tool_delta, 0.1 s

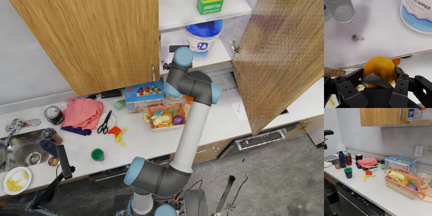R 78 839 685, -2 86 51, 100 0 4, 51. Camera 1431, 0 88 47, 100 0 0

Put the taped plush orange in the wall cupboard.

R567531555501503499460
